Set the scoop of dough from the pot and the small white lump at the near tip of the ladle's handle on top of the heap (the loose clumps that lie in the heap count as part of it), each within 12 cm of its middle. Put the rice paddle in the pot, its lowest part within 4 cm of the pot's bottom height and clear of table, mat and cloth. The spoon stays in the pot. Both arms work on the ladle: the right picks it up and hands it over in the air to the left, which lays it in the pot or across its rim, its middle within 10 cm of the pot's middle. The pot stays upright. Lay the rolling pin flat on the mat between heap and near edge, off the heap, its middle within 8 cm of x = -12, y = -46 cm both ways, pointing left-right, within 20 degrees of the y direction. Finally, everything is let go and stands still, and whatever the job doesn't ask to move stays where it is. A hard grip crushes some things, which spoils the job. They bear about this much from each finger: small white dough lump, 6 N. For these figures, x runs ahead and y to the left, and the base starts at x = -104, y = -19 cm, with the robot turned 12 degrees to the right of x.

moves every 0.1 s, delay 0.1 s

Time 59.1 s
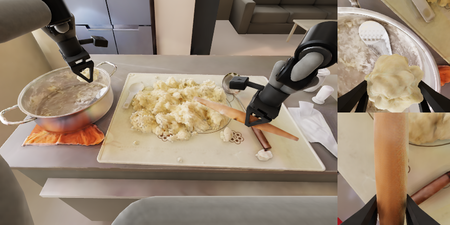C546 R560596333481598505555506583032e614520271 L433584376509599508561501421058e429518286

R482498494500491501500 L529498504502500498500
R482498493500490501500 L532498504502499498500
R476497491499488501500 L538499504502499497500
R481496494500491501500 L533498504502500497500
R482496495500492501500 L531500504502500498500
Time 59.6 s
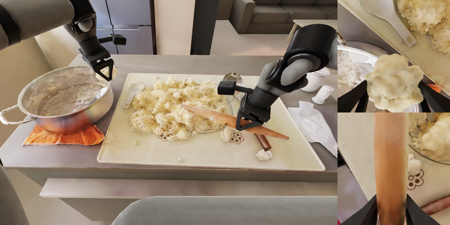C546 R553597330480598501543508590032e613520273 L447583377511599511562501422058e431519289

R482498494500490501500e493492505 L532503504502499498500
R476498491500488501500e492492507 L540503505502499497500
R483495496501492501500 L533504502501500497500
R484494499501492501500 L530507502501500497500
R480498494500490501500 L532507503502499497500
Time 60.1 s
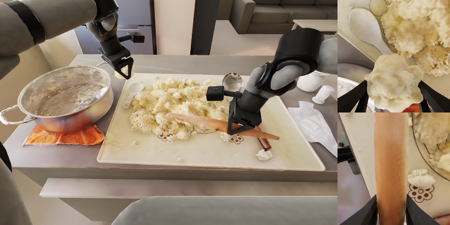C546 R546597327479598497530509595032e610519276 L462583379514598515564502423058e435522293

R475499491500488501500 L539510503502499497500
R481498492499491501500 L533508501501501497500
R482501495500492501500 L530508502501500497500
R479505495500491501500 L532508504502498497500
R475508492499490501500e488501515 L540510503502499497500
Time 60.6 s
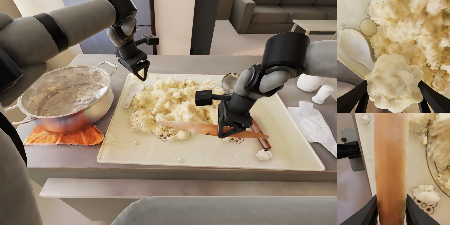C546 R536599324479597493515510598032e607520280 L477587381517597519567503426058e439529298

R481506494499493501500e490499511 L534509500501501497500
R484507499501496500500 L529512501
R482511502502496500500 L529514503501499498500e515513509
R480517499501495500500 L537518502e519515511
R487514496499497500500 L527513501500500498500
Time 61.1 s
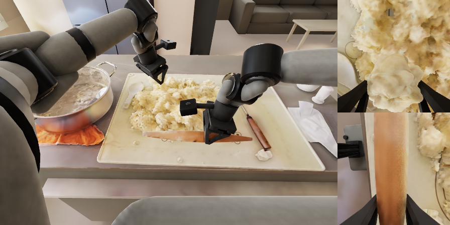C546 R528603322478597491506511599032e603523285 L491592382520596521566502425057e444536302

R491513499 L519516501
R493514502 L513517502
R493515501 L512519502
R494512500 L512515501e507502502
R495509501 L509510502e505497502
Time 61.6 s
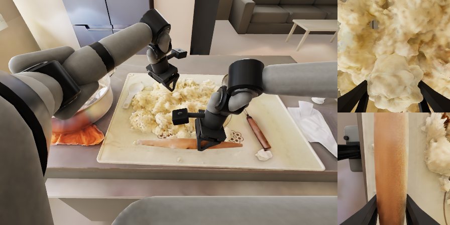C546 R524611321478597489505512599032e600529290 L500601382521596520567501426057e450542305

R497508502 L507509501
R497507501 L507504504
R498507500 L507505503
R498507501 L505507502
R498507501 L506507502
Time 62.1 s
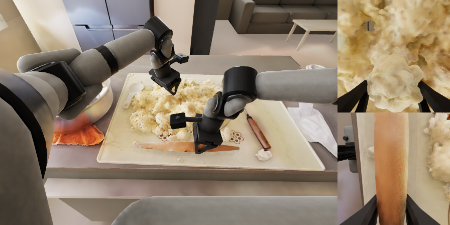C546 R523614321479597489505512599032e599531291 L502604381521596520567501426057e452542306

R498506501 L505508502e502496500
R497503500501499500515 L504505503502500499532e501494500
R498501501501499500515 L502502501501500499532
R498500502501499500511 L501497503501500499521
R499500501 L501498502
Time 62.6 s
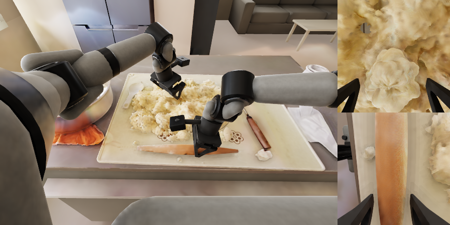C546 R523616321479597489505512599045e599533291 L503607382521596520567501426087e453542306

hold
hold
hold
hold
hold
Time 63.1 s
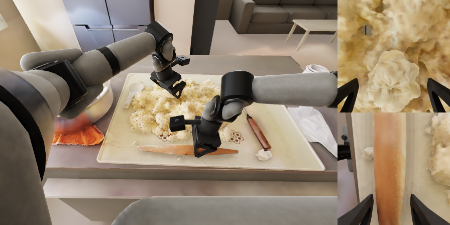C546 R523617321479597489504512599045e599532291 L503606382522595521567501426087e452542306

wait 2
R500487501501500500500 L500492500501500499500
R500476501502500500500 L500484500503500498500
R506466506504495500500 L496479503505499496500
R514463513505492498500 L493477506506498495500
R522473520505487497494 L488479508507496494500
R523485519504483497494 L487481508508495493500
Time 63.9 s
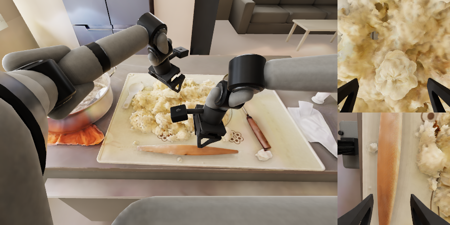C546 R524604325480598493490505599043e600523288 L502597384528592529568502427087e446541303

R527494521504483496491 L485485509508495493500e479502489
R528494523504484496495 L483489510509495493500e479502488
R526494523504483497500 L482490511509494493500
R527495522504483497500 L482492510509493492500
R527496521504483496500 L482492511509493492500
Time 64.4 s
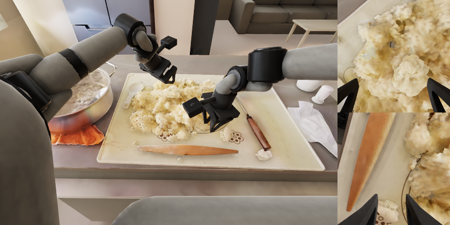C546 R535602336486599496458498591034e602515283 L496591389537581545574503433087e437544298

R527496521504483496500 L482494510508494493500
R526495522504483496500 L480495511507492494500
R527495522504484496500 L479495513506491495500
R526494523504483497500 L478496513504490496500
R526497521503483497500 L478498513503489496500
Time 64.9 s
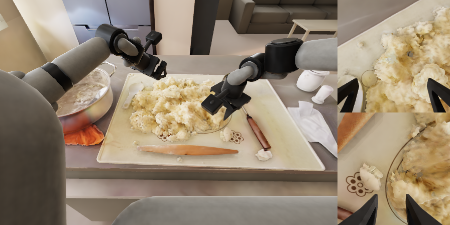C546 R546600347492600501430494571034e603515282 L487589394539571558583501444087e432549294

R527498520503484497500 L479500514501488498500
R525498520503483497500 L479504513497487501500
R523497521504482497500 L482505512495488502500
R521498522504482497500 L486504510494489502500
R519499521504482498500 L485504510494489502500e517508511
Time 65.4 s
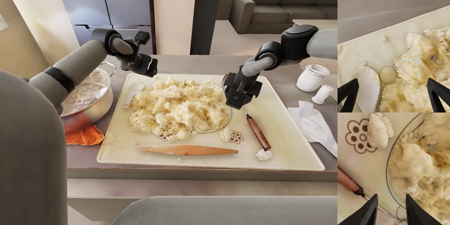C546 R558599356497600505412495548034e603517283 L478592399527574562592500461087e434552295

R518499522504483498500 L486500511495489502500e518507512
R519502521504482498500e497516513 L487506510494489502500
R518505521504482498500e496519514 L486513507492490503500
R517511518503483499500 L487514505492491503500
R515513515502485499500 L488511505493492503500
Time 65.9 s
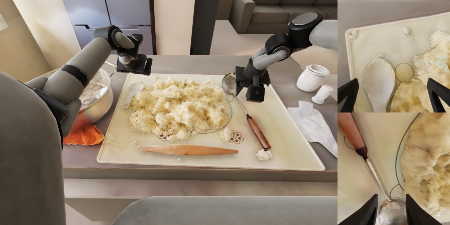C546 R569600368500599514401498513034e601524290 L469599404512582556598499481087e443554301

R507509510501490500500 L493503505496495502500
R504506509501493500500 L495505502496496502500e513503506
R505506509501493500500 L495506501496497502500e512504505
R507506509502493500500 L497508500496497501500
R504506504501495501500 L499509498496498500500
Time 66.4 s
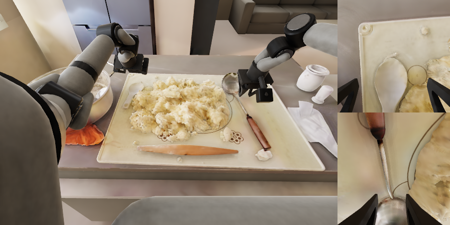C546 R573603373499599516400500498034e598529294 L465600406505585553599501488087e449553304

R502505503500496501500 L499506499497499500500
R502503504500496501500 L497505500497499501500
R502502506501496501500 L497504500497498501500
R503504505501496500500 L500501501e509500504
R504505504501497500500 L500501501498499500500e509501503
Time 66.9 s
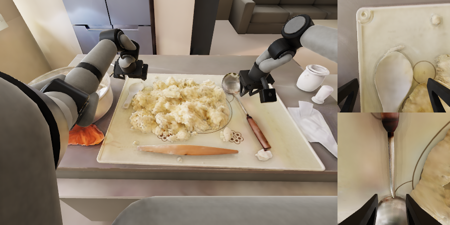C546 R576605376499598518400500490034e598533295 L463605405503588548600502492087e452552306

R501503501 L499502499
Re498496501 L503502498
Re498494501 L502500499
R501497502
R500494505
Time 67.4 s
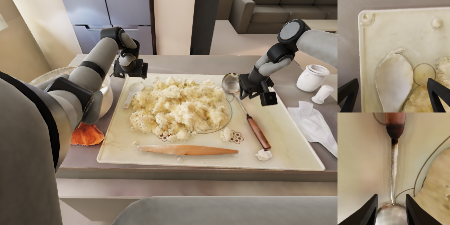C546 R576608375498599516401500487034e597535296 L463605406502588548600501493087e454552306

R500495504
R500497502 L501499499
hold
R501498501
hold
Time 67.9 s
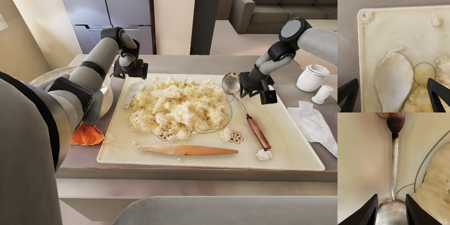C546 R576606376498598518401500488034e597535296 L463605406502588547600502492087e454552307

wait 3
R498511499 L501510501
R497522499 L502522503
R497526497 L503524504
R494525495 L504520503
R495517498 L504514504
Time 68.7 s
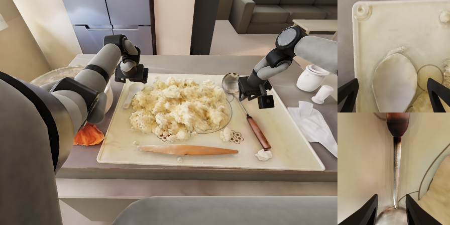C546 R577614376498598518401500489034e597537296 L464613407502589546600501493087e456553307

R495514499e495504504 L502513504e507504501
R496513498e495503503 L502509504e505504501
R498510498 L503506503
R498503500499500500466 L502504501501501499460
R497501500499500500466 L499500502501500500460
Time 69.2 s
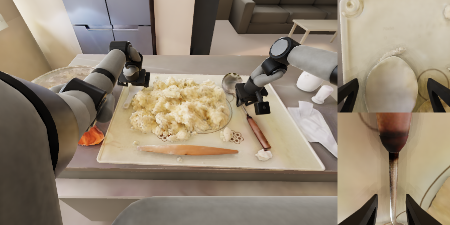C546 R576618376498598518401500488027e596539296 L464617407503589546600501492081e459554308

R497500499499500500480 L499500501501500500460
R498501499500500500493 L499499502501500500460
R499501499500499500493 L499499502501500500460
R499501499499499500493 L499499502501500500460
R499492501 L498491499
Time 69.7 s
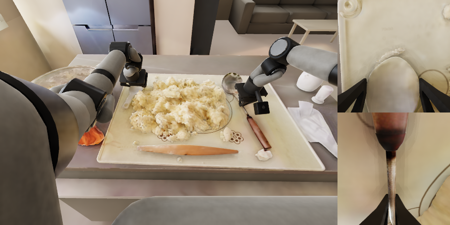C546 R576618376498598518401500489008e596539297 L465618408503588547600501492065e459554308

R497483502 L499481498
R499475503 L497469496500501501490
R501467506501501499493 L497465495
R504458506502503498493 L493455496499504501490
R504451505501503499493 L489448496498506501490
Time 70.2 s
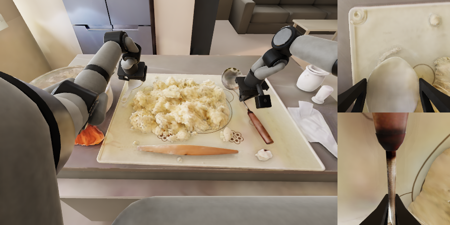C546 R574610376497599517401499489008e595535297 L465607406505589546599500490065e455552307

R505444504501503499493 L481437499499508501490e486457500
R507442505501504498493 L479438498498510501490e489446499
R504462504502502498493 L483463498499505502490
R505484503 L488483499
Re498495500 L497500498
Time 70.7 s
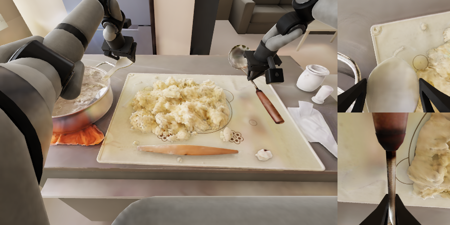C546 R574588378498598518400499493008e593522296 L458582406509589545598501479065e450536307

R502502499e497496500 L500505496
R501497501 L500503497
R499493504 L499502497
R500497501
hold
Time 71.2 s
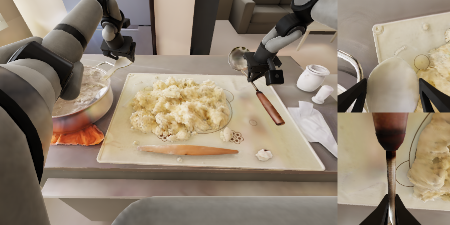C546 R575589378499598518400500494008e593522296 L458584405509589544598501479065e450536306

hold
hold
hold
hold
R494499498500505500493 L495498499500501500490
R488498496500510500493 L490498498500502500490
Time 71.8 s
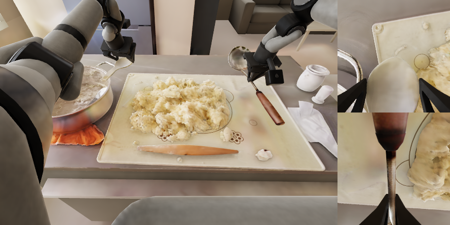C546 R574590377498598518400499496008e592520296 L458585405509590543598501478065e449536306

R487496494500514499493 L482497496500503500490
R487493495500516499493 L476495497501503500490
R486492494500517499493 L470493496502503500490
R485494493500518499493 L467490496503504500490
R483494492500518499493 L463491495503504500490e479484485
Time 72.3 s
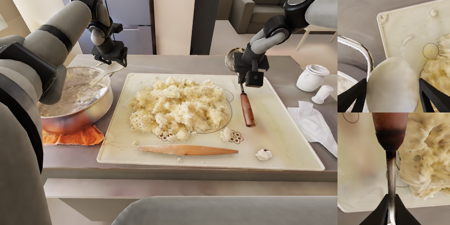C546 R565589375502599517402499520008e592515293 L449586401512591540596499473065e443535303

R484495491500518498493 L461492494502504501490e481483485
R484495491500518498493 L461490493502505500490
R483495491500517499493 L460490493503505500490
R484496491500518499493 L459493492502505500490
R484496491499518499493 L460495492502505500490
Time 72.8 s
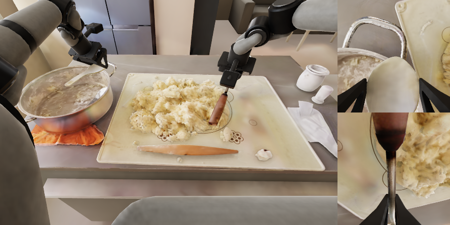C546 R553588371508598516415499552008e591509290 L430585397516590541593500464065e434529296

R482497491499518499493 L463498492502505500490
R480498491499517499493 L462501492501505501490
R475498489499516500493 L465509491501505501490
R476498489499516500493 L470514492501505500490
R478497490499517499493 L476524493500504500490
